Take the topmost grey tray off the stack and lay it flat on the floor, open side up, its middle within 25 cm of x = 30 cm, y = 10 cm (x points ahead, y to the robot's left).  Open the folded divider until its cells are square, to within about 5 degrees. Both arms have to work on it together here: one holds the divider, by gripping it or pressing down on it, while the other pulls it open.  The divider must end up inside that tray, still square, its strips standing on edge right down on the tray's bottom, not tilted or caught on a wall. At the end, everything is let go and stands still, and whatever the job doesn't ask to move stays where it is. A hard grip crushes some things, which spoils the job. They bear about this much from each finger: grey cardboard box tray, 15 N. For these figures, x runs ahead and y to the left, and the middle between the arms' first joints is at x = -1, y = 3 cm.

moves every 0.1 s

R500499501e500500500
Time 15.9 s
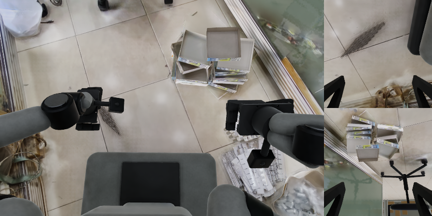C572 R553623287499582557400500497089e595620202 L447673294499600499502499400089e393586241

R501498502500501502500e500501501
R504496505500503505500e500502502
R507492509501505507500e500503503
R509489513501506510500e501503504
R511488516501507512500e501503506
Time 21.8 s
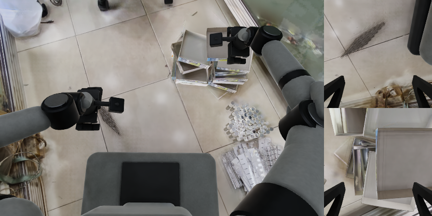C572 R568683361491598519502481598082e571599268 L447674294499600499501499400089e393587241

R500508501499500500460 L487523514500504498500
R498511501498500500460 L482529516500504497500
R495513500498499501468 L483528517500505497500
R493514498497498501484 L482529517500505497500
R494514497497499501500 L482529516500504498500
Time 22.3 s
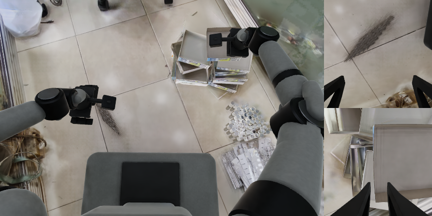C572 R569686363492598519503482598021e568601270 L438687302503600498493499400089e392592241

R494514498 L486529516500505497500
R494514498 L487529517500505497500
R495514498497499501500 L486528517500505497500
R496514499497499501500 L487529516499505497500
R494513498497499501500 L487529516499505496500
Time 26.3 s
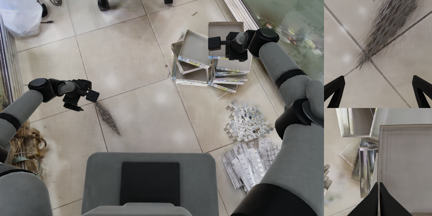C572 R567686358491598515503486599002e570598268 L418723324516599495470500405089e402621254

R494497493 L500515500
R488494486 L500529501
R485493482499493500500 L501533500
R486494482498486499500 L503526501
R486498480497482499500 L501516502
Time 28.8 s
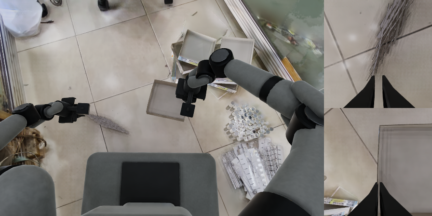C572 R526693311498598481402502520002e571595266 L416723308538592507495510401009e392616240

R490533484498496500500 L487496503506513492500
R493537488 L491496504505512492500
R497540491 L495498504505511492500
R497533494 L496498503504508494500
R497533494 L497500502502503498500
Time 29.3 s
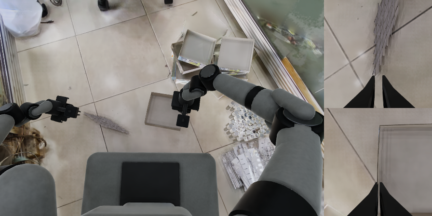C572 R524710306498598479402502518002e568605268 L413721309550586506478519404009e394621242

R498536496 L499500502
R499540495 L498499503
R496537495 L497499503
R495531497 L497499503
R496525497 L498499503
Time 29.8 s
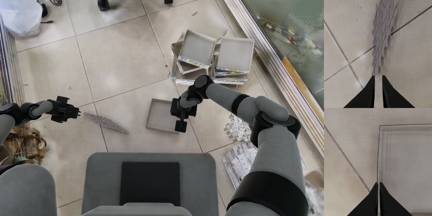C572 R524726305499598479402503519002e563615269 L413721309550586505477519405009e394622242

R498520496 L498499502
R498516496 L498499502
R498510497
R498508498
R499508499
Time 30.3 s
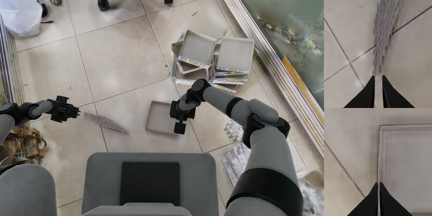C572 R523731305499598480402502519002e560620269 L412721309550586506478519405009e394622242

R500509498
R499507497
R498506497
R499506498
R499507498
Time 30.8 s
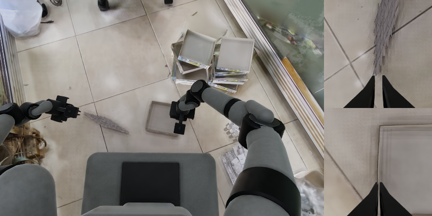C572 R523734305498598480402502519002e559622269 L412721309550586506478520405009e394622242

R500507497
R499506497
R499505497
R499504497
R499503497
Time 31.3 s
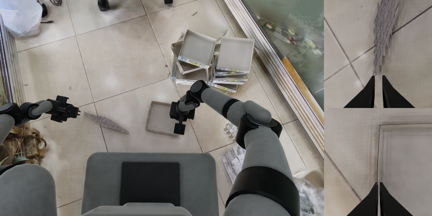C572 R523735305499598480402502518002e558623270 L412721309550586506478520405009e394622242

R499503497
R500503497
R499502497
R499502497
R500502498
R499501498
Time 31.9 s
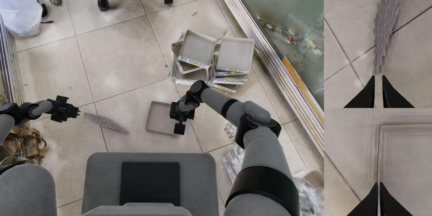C572 R523736305499598479402502518002e557623270 L412721309550586506478520405009e394622242

hold
hold
hold
R500500500500500500526
R500500501500500500526
R500499502501500500516
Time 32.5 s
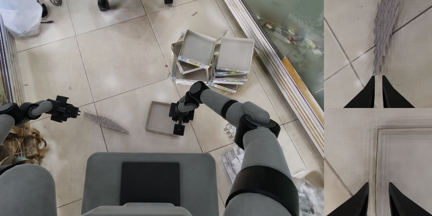C572 R523736304498598479402502518026e557623269 L412721309550586506478520405009e394622242

R501498503
R502498502
R501499502
R502499502
R502485502
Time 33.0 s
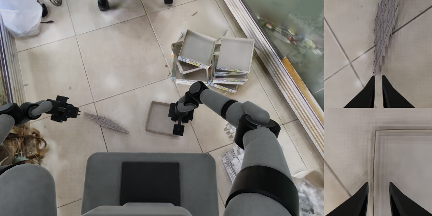C572 R522735304498598479402501517027e558623269 L412721309550586506478520405009e394622242

R502470502
R499468502499504499500
R497475503499508499500
R490488497497513499500
R483496492496516500500
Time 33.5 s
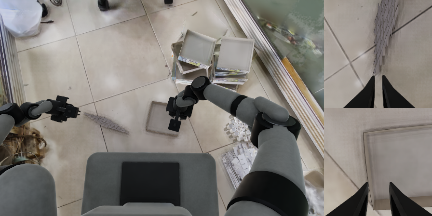C572 R518724305494598479405501531027e564616269 L412721309550586506478520405009e394622242

R480499492496518501500
R479500490495518501500
R481501490494518500483
R479500490495518500483
R478500490495518501490
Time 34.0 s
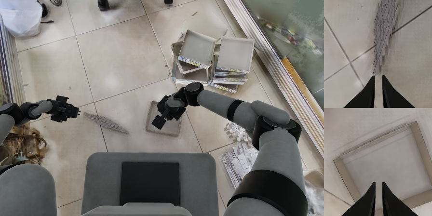C572 R507723303485596477420502560008e565617267 L412721309550586506478520405009e394622242

R478500490495518501500
R479501491495519501500
R478499491495518502500
R476499491495518502500
R476500492495519502500
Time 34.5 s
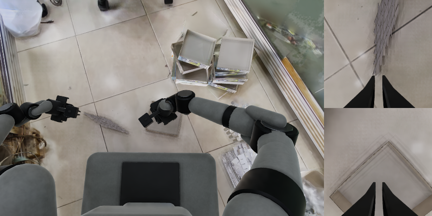C572 R498723300476594476444507583008e565621266 L412721309550586506478520405009e394622242

R475499493496519502500
R472498493496518502500
R472497492495518503500
R472497493496518503500
R474498493496518502500
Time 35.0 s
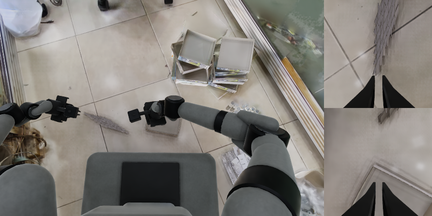C572 R487722298467593481474511596008e563626265 L412721309550586506478520405009e394622242

R472498492495518502500
R472498492495518503500
R472498492496518503500
R482499492497511502500
R483499492497509502500
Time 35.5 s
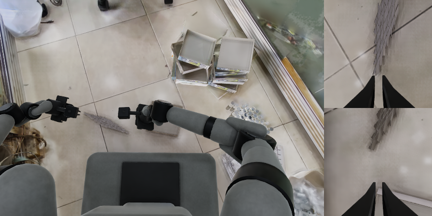C572 R477722296461591486501515599008e559634263 L412721309550586506478520405009e394622242

R484498496497511502500
R481498495497511502500
R486498493497506502500
R489499494498505502500
R491498498498506501500
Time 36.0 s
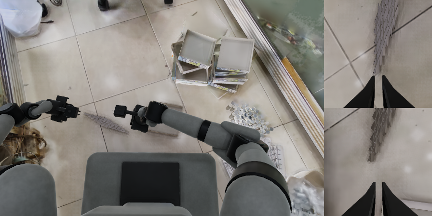C572 R472722295458590490514517597008e557639261 L412721309550586506478520405009e394622242

R489499496498506501500
R488498495498505502500
R490498495498505502500
R491499496498505501500
R490498497498505501500
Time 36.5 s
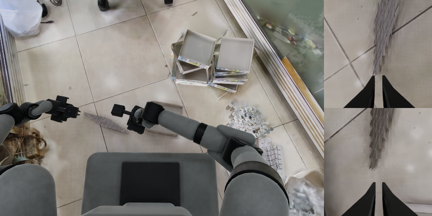C572 R469721295457590492523519595008e555643259 L412721309550586506478520405009e394622242

R492498497498503502500
R495498498
R497499498
R497499498
R497499498
R498499498
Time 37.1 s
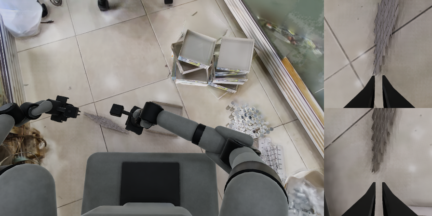C572 R467721294456590492525520595008e554644258 L412721309550586506478520405009e394622242

hold
hold
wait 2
R500507497505500495500 L497506503496501505500
R500514494509499490500 L494512506493501511500
R499518491511499488500 L496514510492501514500
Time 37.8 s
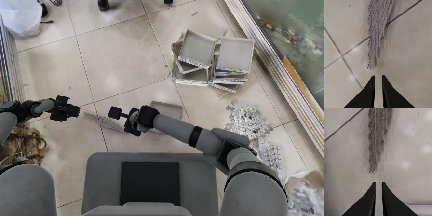C572 R467723293463593499526511596008e552645258 L409725310540591500476511403009e395623244

R499517491510499489500 L499511511493502513500
R502512496506500492500 L502508505494502508500
R501510498503500496500 L502509501496501504500
R502510501503500497500 L500510500497501503500
R503511501502499497500 L500510500497501503500
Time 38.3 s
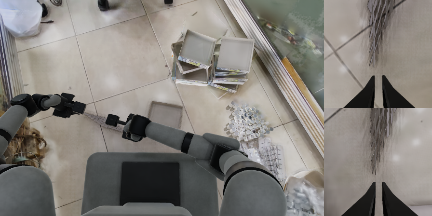C572 R467729291472596506527502596008e547648256 L408730312529595493474501403009e399625248

R500507500 L503504503
R499504501 L503503502
R499505501 L501504502
R501507500 L500505501
R500507499 L503505500
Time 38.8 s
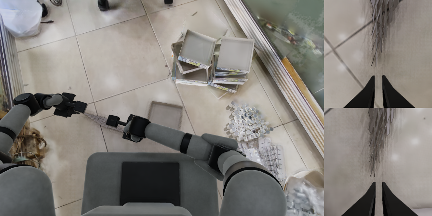C572 R467731291472596507526501596008e546649256 L408732313527596493474500403009e401627250

R500506499 L504505499
R499505500 L503505499
R499504500 L503504498
R499502499 L504503498
L504502498
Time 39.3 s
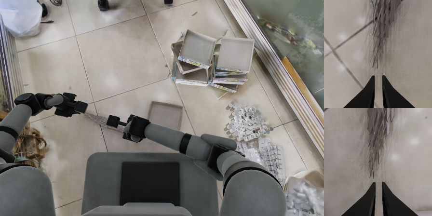C572 R467733292472596507526500596008e546649256 L408733313527596493474500403009e402628250

L503502498
L502501498
L502501498
L502501498
L502501499
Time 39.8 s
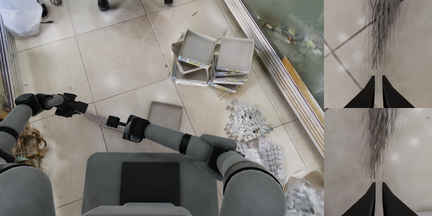C572 R467733291472596507526500597008e546649256 L408733313528596492474500403009e402628250

hold
hold
hold
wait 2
R498500500 L503500498
R497500499 L506499497
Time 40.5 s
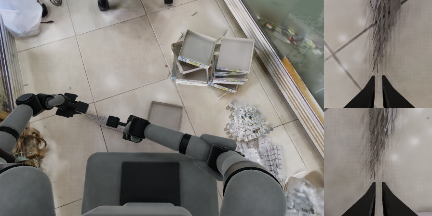C572 R467733291473596507526500597008e545649256 L410733313528596492473500404009e402628250

R497500498 L506500497
R497500500501499500500 L502501497500497501500
R495500502501497500500 L503501497500496501500
R494500503500496500500 L505501496500496500500
R492498503500496501500 L506501495500496499500
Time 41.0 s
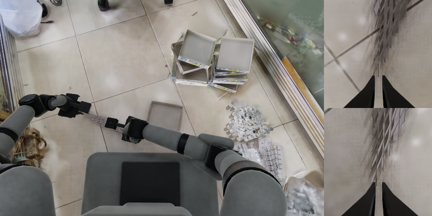C572 R465734290473596505522501598008e544649256 L412733313528596494478500403009e400627248

R493496506501497501500 L505502495500496500500
R497497505501498500491 L502503495499498500490
R499498504501499500491 L501503495499499500490
R499498505 L500503496
R499498505 L500503496
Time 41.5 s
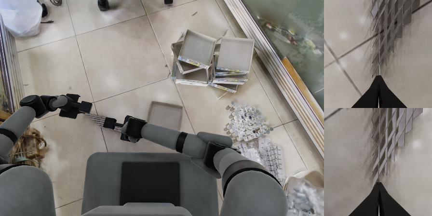C572 R464734291472596504519501598000e543648258 L412733313528596495480501402000e399626248

R499498504 L501503496
R499498504 L500502496
R499498503 L500502496
R499498502 L501502496
R499498501 L501502497
R499498501 L501502497
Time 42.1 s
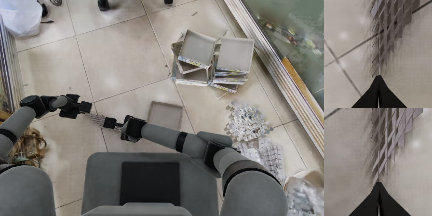C572 R464734291472596505519501598000e543648258 L412733312528596495481501402000e399626247

L500502497
L500502497
L500502497
L501501497
L501502497
L501502498
L500502498
L500501498
L500501498
L500501498
L501501498
L501501498
L501501498500500500514
L500501498500500500508
L501501499500500500505
L499498504
L499498503
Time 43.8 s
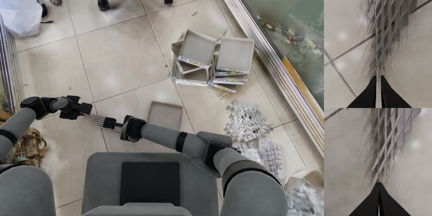C572 R464733291472596505519500598000e543648258 L413733311528596494481500402006e399626247

L499498503
L499498503
L499498503
L500500503
L501502503
L501502503
L502502503501500499494
L502501503501500499495
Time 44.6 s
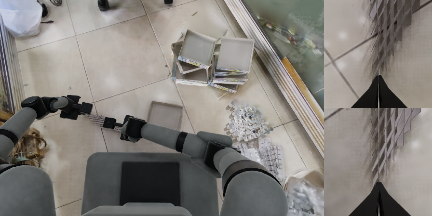C572 R464733291472596505519500598000e543648258 L413734311528596495481500402000e399627247

L501501501
L501501501
L501501501
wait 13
R500494500 L501495501
R500488500 L501489501
R499486501 L504487504
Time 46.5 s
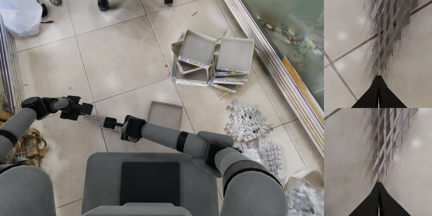C572 R465732291473596504519501598000e544647258 L413733310528596494481500402000e399626247

R497488502 L504486511
R497492502 L510489518
R497495501 L517491522
R498497501 L526493524
R497497501 L529492525
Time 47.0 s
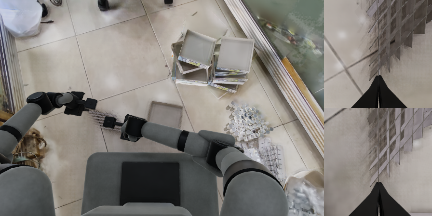C572 R465730291473596504519501598000e545647258 L419732316527596494482499402000e401626249

R496497501 L532492521
R496497502 L530493516
R498498502 L522494511
R498498501 L517495507
R498498501 L514494505
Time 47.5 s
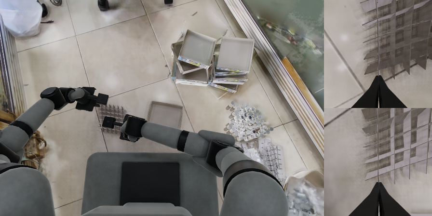C572 R464730290473596504519501598000e545647258 L430731320529596495482500402000e404628252

R499499502 L514495505
L511495504
L507495504
L505495504
L504495504
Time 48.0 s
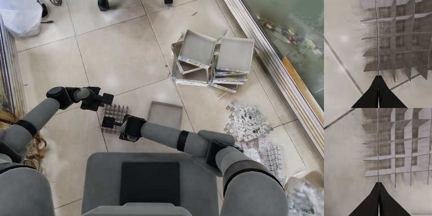C572 R464729291472596504519501598000e544647258 L435731320529596495481500402000e404629252

L504496503
L504496503
L504496503
L504495503
L501495504
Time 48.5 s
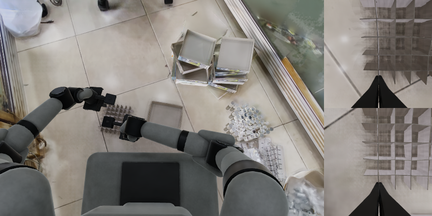C572 R464729291472596504519501598000e544647259 L437731320529596494481500402000e405629252

L499496504
L498495505
L498495504
L497495504
L498496504
L498497503
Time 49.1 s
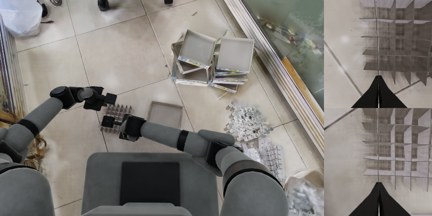C572 R464729291472596505519500598000e545647259 L438730320529596495480500402000e404628252

R501501498 L499498502
R501501498 L498499501
R501501498
R501501498
R500501498
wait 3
R502491498500500501500 L499489501500500501500
R504481498500500502500 L498479501500500502500
R513479499 L507477502
R523483501 L516481503
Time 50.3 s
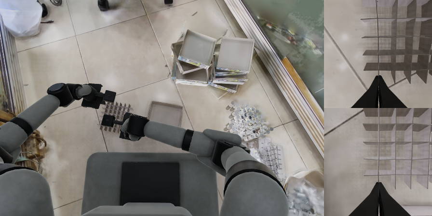C572 R466722291469595506519500598000e549645258 L438723321527596495481500402000e402624252

R534492500 L531490501
R539498499 L538496500
R527502499 L527499500
R526501499 L531499500
R530499498 L534499501
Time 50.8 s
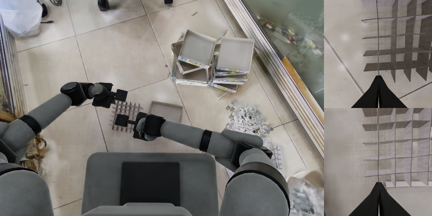C572 R480721291470595506519500598000e561640257 L450722321526596495482500402000e404625254

R526500499 L528500501
R526500499499501500500 L533498501
R528499498 L534499500500502500500
R535500498 L539499500
R536499499 L543497500
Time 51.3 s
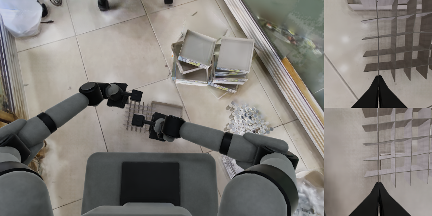C572 R494721291470595507520499598000e572634253 L465722321526596495481500402000e410629257

R535498499 L542497500
R534498499 L540498500
R531501499 L537500500
R526502498 L531502500
R523503497 L527503499
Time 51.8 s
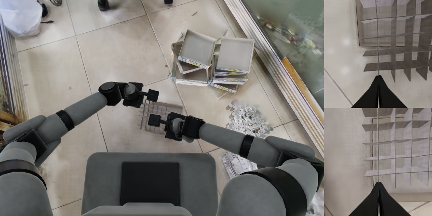C572 R509721291470595507520499598000e581626249 L481722321527596495480500402000e417633261

R519503497 L523502500
R515503497 L518501500
R509501497 L513501500
R507503497 L511502500
R507504497 L510503500
